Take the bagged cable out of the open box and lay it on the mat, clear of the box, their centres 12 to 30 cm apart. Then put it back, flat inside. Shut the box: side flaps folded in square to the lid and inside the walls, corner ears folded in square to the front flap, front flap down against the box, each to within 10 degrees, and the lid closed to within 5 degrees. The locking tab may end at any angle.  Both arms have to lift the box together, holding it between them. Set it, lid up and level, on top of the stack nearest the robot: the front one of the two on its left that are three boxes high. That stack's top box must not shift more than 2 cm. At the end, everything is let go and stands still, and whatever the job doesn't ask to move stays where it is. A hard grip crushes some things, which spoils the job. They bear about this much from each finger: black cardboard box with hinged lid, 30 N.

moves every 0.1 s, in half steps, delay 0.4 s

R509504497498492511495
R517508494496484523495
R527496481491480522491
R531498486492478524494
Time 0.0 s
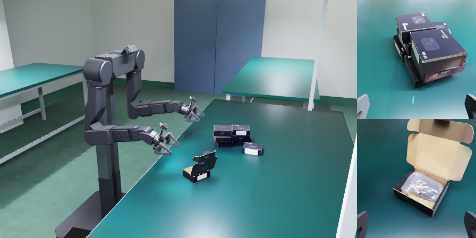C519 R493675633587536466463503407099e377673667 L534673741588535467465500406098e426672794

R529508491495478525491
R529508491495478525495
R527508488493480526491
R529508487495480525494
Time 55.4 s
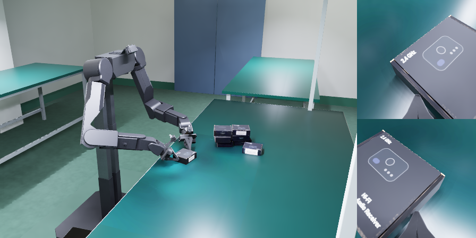C519 R497703657579560511514499401000e389654622 L513702679515559421402501482000e462666780

R554410555502486489500 L531434531497496497500
R553418557503486490500 L533438532499494496500
R559424566505482490500 L542440538498490494500
R560434570504480492500e569502519 L547440540495488493500
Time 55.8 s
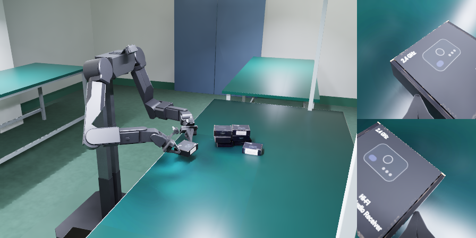C519 R500691659577563510514498401000e393653621 L515689682515559420402498480000e462666781

R550454565504482494500e559504521 L537454535496490495500
R551464562505482496500 L536456534497490497500
R556466558502482499500 L536454534495490498500
R552466555501484497500 L535454530493492494500
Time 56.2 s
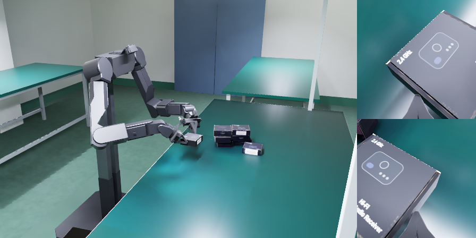C519 R510678664578560515521498402000e402652622 L522680689520559422404498474000e464665784

R550478565503482497500 L539462537495490493500
R551492569502478499500 L542472540497488497500
R548492565503480501500 L537474535497490497500
R549494563500482500500 L540476534497490497500
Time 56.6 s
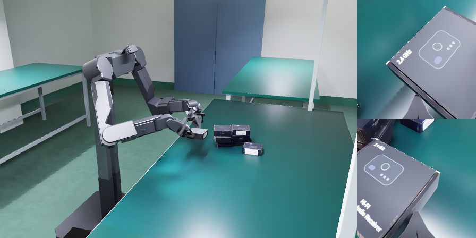C519 R520672671577559522529498404000e413651624 L530675697527559424406498465000e465664788

R552500566500480500500 L544480539497488497500
R548500565503482501500 L543484535497490497500
R548500567501482502500 L544486539499490496500
R551500569500480500500 L547486540497488499500
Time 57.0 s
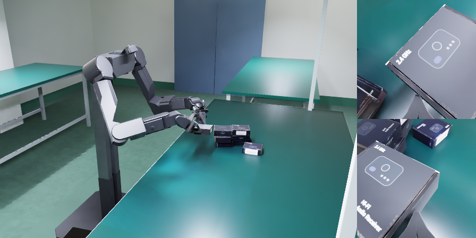C519 R529669678575558530538499407000e424649627 L537673705534559427410499457000e466663791

R548498567500482500500e562484541 L544486539497488499500
R547496570502482499500e562480545 L544486539499488496500
R554496570502482499500 L547488540499488496500
R551492562500484500500 L542486533497490499500
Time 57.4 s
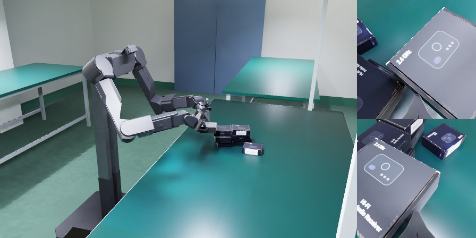C519 R539670685572559536546499411000e435646631 L544672712540559430413499450000e467662794

R550492567500482500500 L546488536497488499500
R548500567500480500500 L544492539497488499500
R543504563498484501500 L538494535499488498500
R532506558500490500500 L536496529499494496500
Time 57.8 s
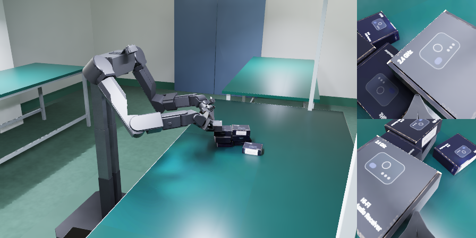C519 R549670693568559543554499416000e446641638 L552672721546559434418499442000e468660796

R523510551500492500500 L531500520
R519512553498492501500 L529502521
R517506551497492499500 L527500520
R515498546497492499500 L523496515
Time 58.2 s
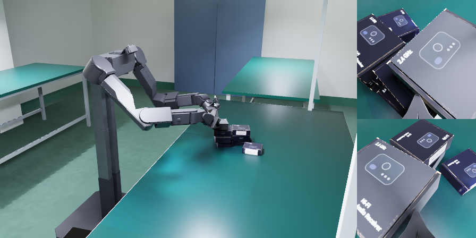C519 R558671700565558548560500420000e456634644 L559673728551558437423499436000e470659798

R508494538499494498500 L515492507
R504496533499494498500 L510494503
R498502530499494498500 L506498500
R497502531497492499500 L506500500
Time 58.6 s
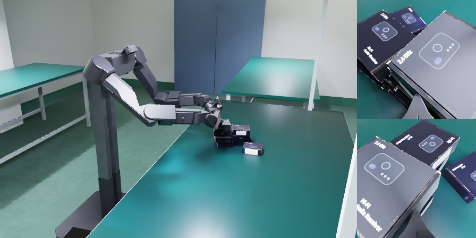C519 R562674703564559549560501420000e461631650 L563675731552558437423499436000e472657800

R497502533499492498500 L504502500
R499504532499492498500 L504504499
R497502533499494498500 L504502499
R495500534497494499500 L502502499
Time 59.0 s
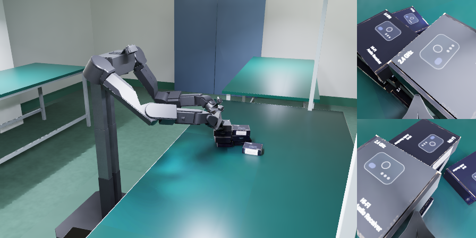C519 R563675704564559549560501420000e462630651 L565676732552558437424498436000e473656800

R495498534497492499500
R497494533497492499500
R495498532497492499500
R494498534499492498500
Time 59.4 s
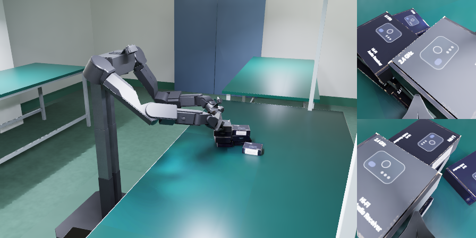C519 R564676704565558549560501420000e463630652 L565676732553556436423499436000e473656800

R494500534499492498500
R495498532498492501500
R495498532498492501500
R495498534499492498500
R494498534499494498500
R494498534498494501500
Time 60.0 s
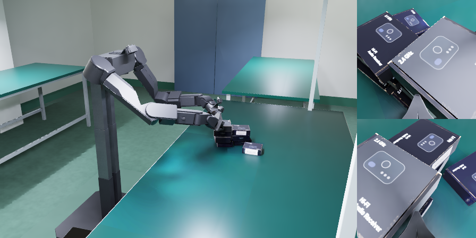C519 R564676704565558549560500420000e463630652 L565676732553556436423499436000e473656800

R495494534497492499500e510490509
R495492534499492498500
R493498533499492498500
R494494530499492498500
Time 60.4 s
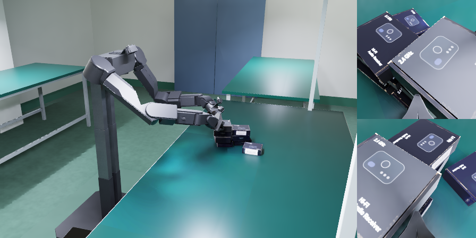C519 R564676704565558549560500420000e463630652 L565676732553556436423499436000e473656800

R494496530500492500500
R493494509500492500500 L500502504
R490496489500494500500 L500502511
R484488470 L496494529
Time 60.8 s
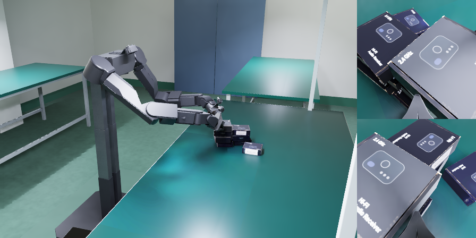C519 R564676704565559548560499420000e463629652 L565676732553556436423499436000e473656800

R480478458 L493488550
R462474456499498498530 L481474569504496499530
R448478464499500498530 L467468572504496499530
R448472481501498497521 L464460558500498496521
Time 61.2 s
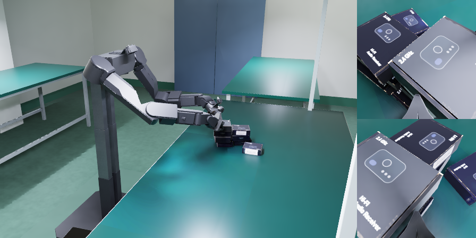C519 R563676703564559550562500421000e462629650 L565676731552556435422499437000e472656801

R467476497 L482468539
R477474500502498495540 L484474532500496496540
R471482496501500497540 L480480531501496497540
R464492488500500500531 L474482533501498497532
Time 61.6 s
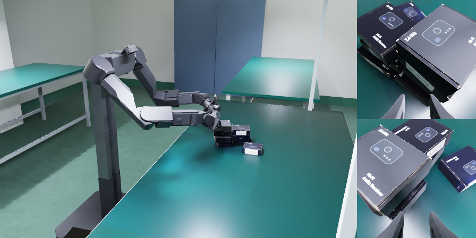C519 R556672696563560550562499422028e456632641 L559674740550558436422498437026e468656807

R469496486500500500511 L482484532501498497513
R478492491 L490482529500498496505
R483492494 L490484525
R482494492 L489488528
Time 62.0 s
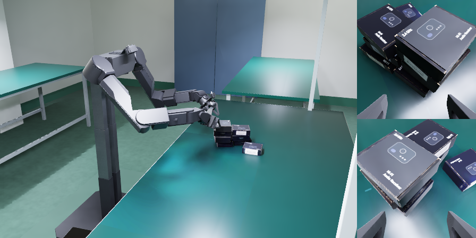C519 R551668697563558551563499423067e451635637 L554670743550558436422498437065e464657810

R481498488 L489488528
R481498488 L491486527
R483498489 L492486524
R489498493 L497488520
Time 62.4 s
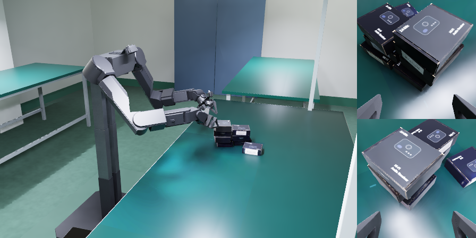C519 R547666697563558551564499423074e448637635 L551669745551557435422499438072e461658812

R495500491 L501492519
R495504491 L503492520
R497504491 L503492520
R497504491 L503492518
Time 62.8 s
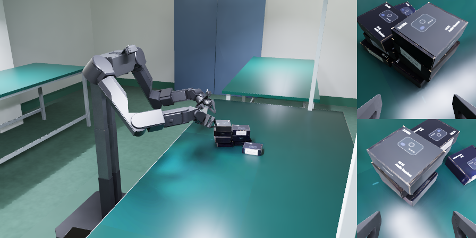C519 R545665696563558551564499423074e446638634 L549668746551557435422499438072e459658814

R497504491 L503492518
R496502495 L503496514
L500498506
hold
hold
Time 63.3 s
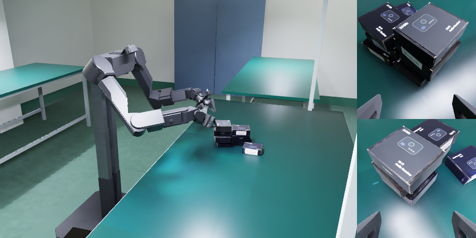C519 R545665695563558551563499423074e446638633 L549667747551557436422499437072e459658814

hold
hold
hold
hold
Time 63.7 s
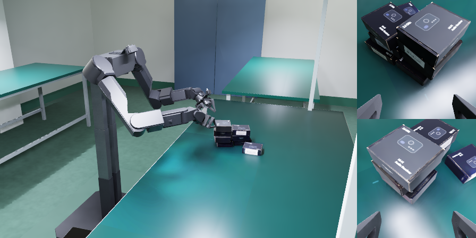C519 R544666695563558551563499423074e445638633 L549667748552557436422500437072e458657815

hold
hold
hold
hold
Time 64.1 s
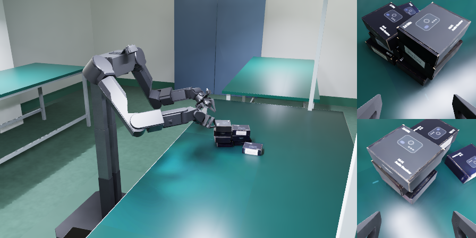C519 R544666695563558551563499423074e445638633 L549667748552557436423500437072e458657815

hold
hold
hold
hold
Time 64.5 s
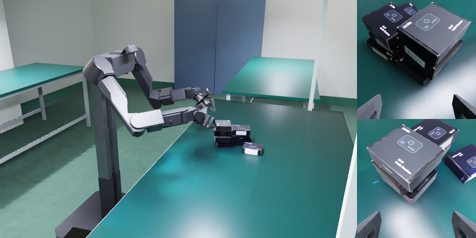C519 R544666695563558551563499423074e445638633 L549667748552557436423500437072e458657815

done
